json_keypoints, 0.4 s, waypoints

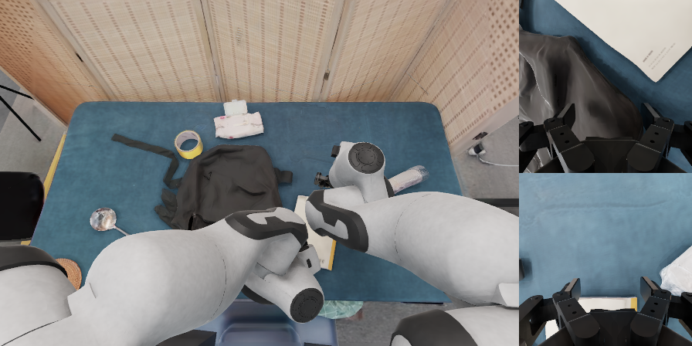R 553 -188 71, 19 -4 -98, -15 -99 1, 70. L 357 -2 42, 44 24 -86, -77 -40 -50, 75. Camera 216 2 888, 41 5 -91, 10 -99 -1
{"right": {"points": [529.7, -183.8, 189.0, 559.4, -143.9, 70.9, 545.7, -232.8, 71.7]}, "left": {"points": [304.2, -30.3, 145.6, 321.0, -20.7, 18.0, 393.9, 16.8, 65.6]}}

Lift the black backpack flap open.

{"right": {"points": [530.2, -196.8, 190.6, 558.4, -144.7, 77.0, 544.7, -233.3, 68.6]}, "left": {"points": [306.8, -24.8, 180.3, 323.7, -15.4, 52.7, 397.1, 21.2, 100.4]}}
